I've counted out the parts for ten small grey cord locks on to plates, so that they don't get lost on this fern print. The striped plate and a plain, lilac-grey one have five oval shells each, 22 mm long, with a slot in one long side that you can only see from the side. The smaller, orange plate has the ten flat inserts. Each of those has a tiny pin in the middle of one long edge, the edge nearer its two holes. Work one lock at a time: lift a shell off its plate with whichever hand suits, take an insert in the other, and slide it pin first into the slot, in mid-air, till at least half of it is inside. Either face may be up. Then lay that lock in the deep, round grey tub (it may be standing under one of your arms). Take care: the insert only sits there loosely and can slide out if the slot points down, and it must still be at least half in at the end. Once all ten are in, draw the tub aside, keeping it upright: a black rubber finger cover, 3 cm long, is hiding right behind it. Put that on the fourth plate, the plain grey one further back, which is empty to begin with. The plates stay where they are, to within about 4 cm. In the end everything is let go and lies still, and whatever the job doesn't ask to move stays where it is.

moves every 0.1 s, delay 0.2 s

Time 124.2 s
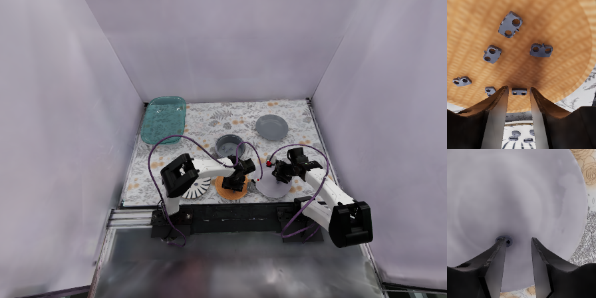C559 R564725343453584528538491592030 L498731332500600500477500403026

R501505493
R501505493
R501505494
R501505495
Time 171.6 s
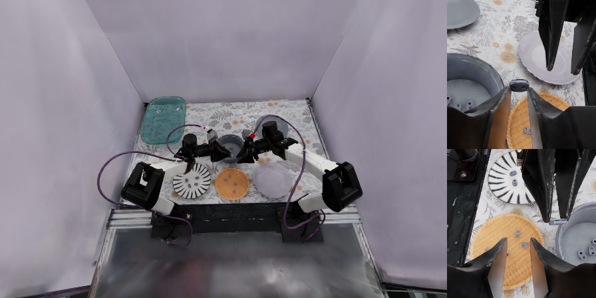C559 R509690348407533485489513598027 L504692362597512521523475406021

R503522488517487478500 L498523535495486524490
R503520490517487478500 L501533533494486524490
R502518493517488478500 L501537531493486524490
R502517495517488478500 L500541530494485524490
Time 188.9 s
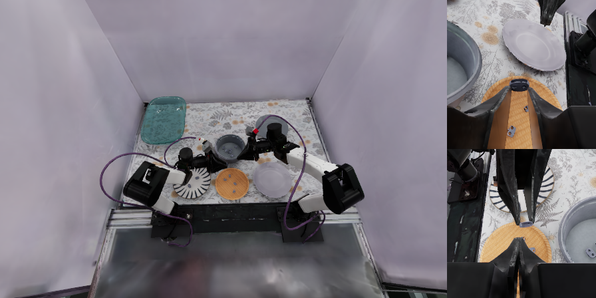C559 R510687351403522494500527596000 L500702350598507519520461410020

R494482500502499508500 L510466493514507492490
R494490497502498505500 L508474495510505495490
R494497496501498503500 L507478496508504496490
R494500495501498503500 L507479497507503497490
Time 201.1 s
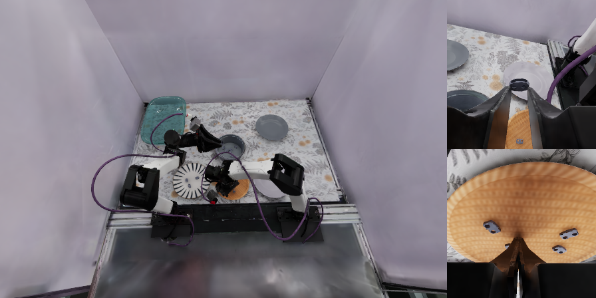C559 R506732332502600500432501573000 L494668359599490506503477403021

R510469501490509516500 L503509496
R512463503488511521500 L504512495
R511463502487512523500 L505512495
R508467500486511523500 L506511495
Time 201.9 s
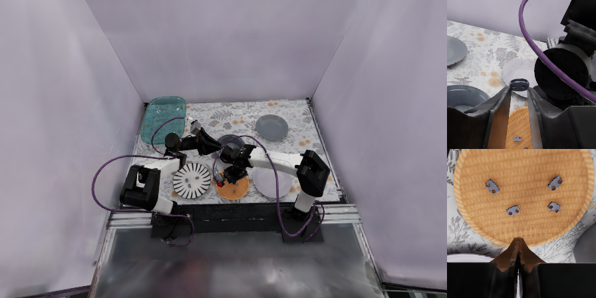C559 R511717336473595487448497585000 L494672358599490506504476403021

R501468501486510526500 L508514496
R501468502486510527500 L508514496
R500467502485510527500 L509515497
R500467502485510527500 L509516497
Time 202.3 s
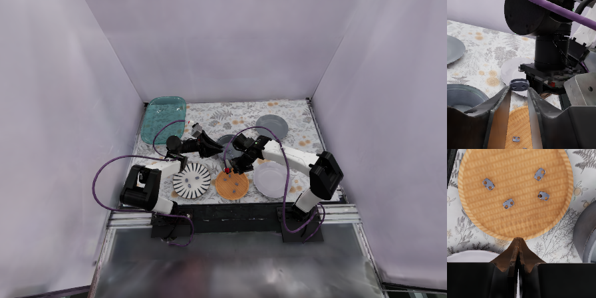C559 R513710339455587481458498591000 L495674356599490506504477403021

R499466502485510527500 L509516498
R499465501485510527500 L509516497
R499464502485510527500 L509516497
R499463502485510528500 L509515497
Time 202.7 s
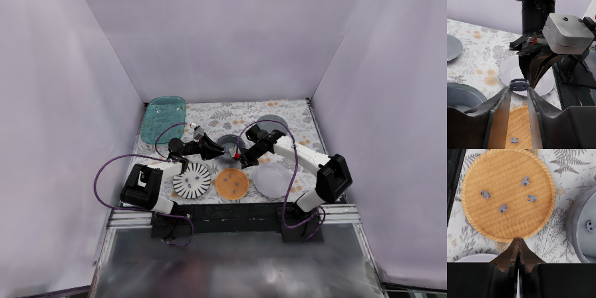C559 R515701344433571479471501596000 L497677354599490506504477403021

R499462503485510528500 L509515497
R499461503485510528500 L509515497
R497460505485510528500 L510515496
R496459505486510529500 L510515496
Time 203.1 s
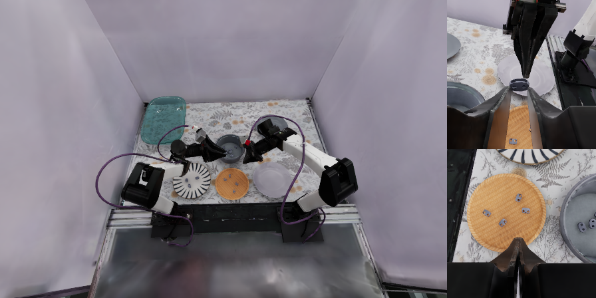C559 R517694348419555481482507598000 L499679353599490506504477403021

R493458506486509529500 L511514497
R490457507487509528500 L510514497
R491463505492505522500 L508512498
R487469503494504519500 L508512497
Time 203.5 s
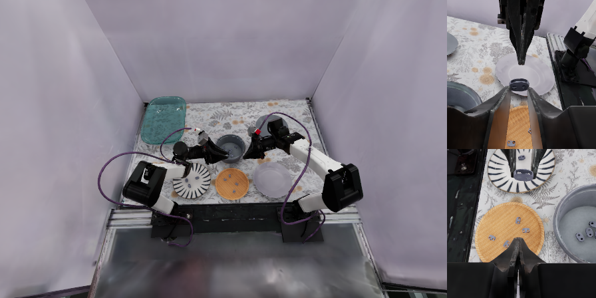C559 R516686352406531489495520598000 L501682352599490506504477403021

R485475501496503516500 L508512498
R486482499497502514500 L508512497
R487486497499501510500 L508512497
R487492496501500507500 L508511497
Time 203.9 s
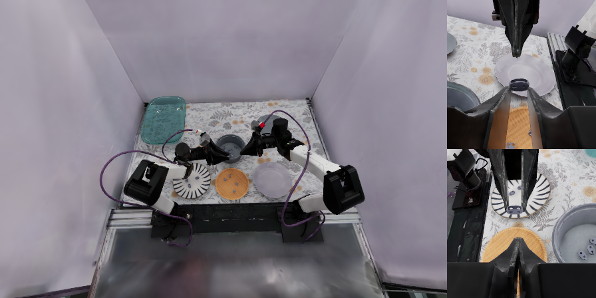C559 R513681354401515494499528596000 L503684351599490506504477403021

R488498496501500504500 L508511497
R490503496 L508512497
R491506497 L507512497
R492507497 L507511497
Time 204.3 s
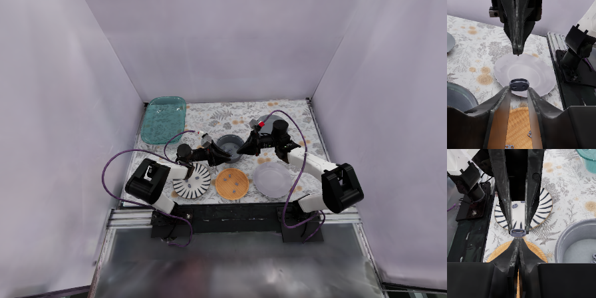C559 R509678354401509494496527596000 L504685351599490507504477403021

R493507496 L507510497
R496506497 L506509497
R498504497 L504508497
R499503497 L503508498
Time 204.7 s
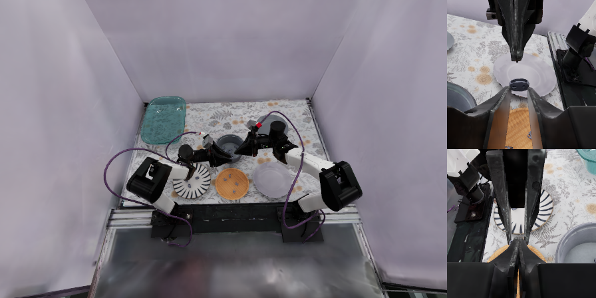C559 R507679354401509494496527596000 L505686350599490507504477403021

R499504497 L503508498
R499504497 L503507498
R500503497 L503507498
L502504498
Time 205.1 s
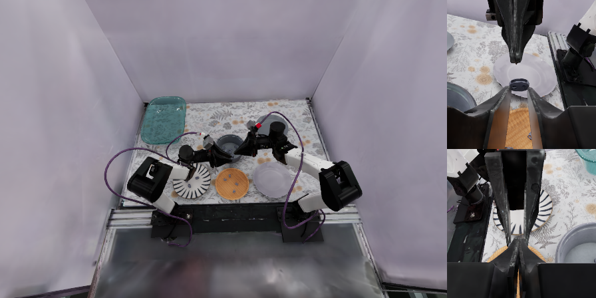C559 R506679353401509494497527596000 L506687350599490507504477403021

hold
hold
hold
hold
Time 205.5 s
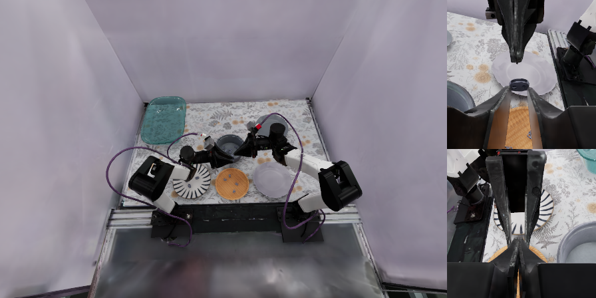C559 R506680353400508495497528596000 L506688350599490506504477403021

hold
R500500499500500500526 L494491505
R500499499500500500526 L489482509
R505507495503497495527 L484473512
R511513492506495490507 L481464515
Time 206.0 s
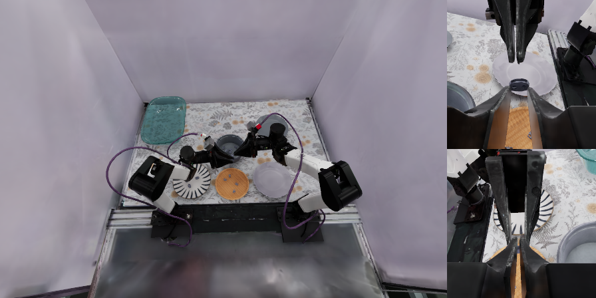C559 R506680353400508495497528596014 L506688350599490507504477403021

R510519489510492485500 L482462513
R507517488514489482500 L483467510498504500490
R503515487517487481500 L485473507496504501490
R501520484516486479500 L486474507496504501490
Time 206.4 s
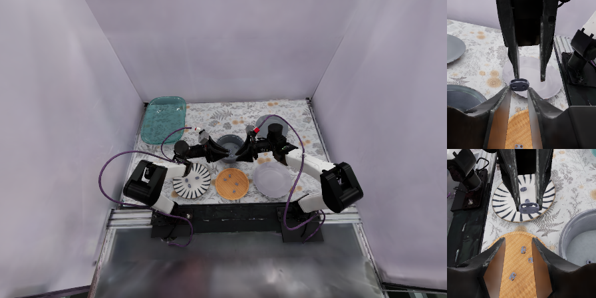C559 R508685351402518492497525597031 L501680355599489508506481402021

R502527484515487477500 L487475505497503501490
R503530486514487476500 L488475504498503501490
R504531488514488476500 L489478503498503501490
R504527489515488476500 L491479503497503501490
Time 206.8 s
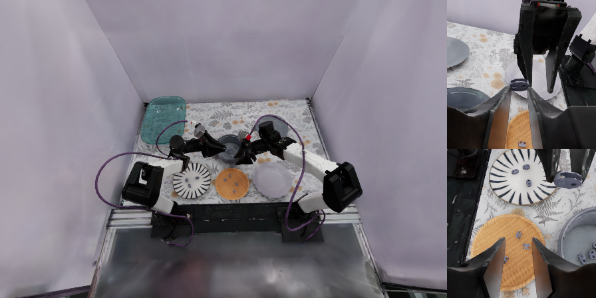C559 R507689347408537484487510599031 L497675358599489508505480402021

R503525490515488477500 L492482502497503500490
R502523491515488477500 L493484501497502500490
R502522492515488477500 L494486500
R502521493516488477500 L496487500
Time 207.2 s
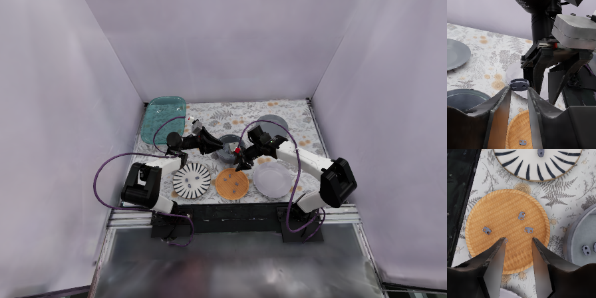C559 R506698342421558480477501597031 L496671359599489507504478402021

R502520494516488478500 L496487500
R502520496516488478500 L496488500
R502520497516489478500 L496488500
R502519498516489478500 L496488500
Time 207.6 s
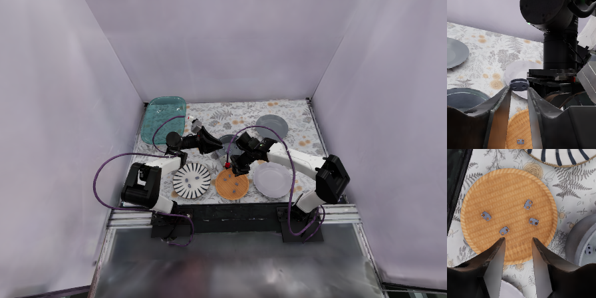C559 R505706338438576481464494593031 L495671359599489506504477403021

R501518498515489478500 L497489500
R501517499515489478500 L498493499
R501517499515489478500 L500498499
R503518499516489478500
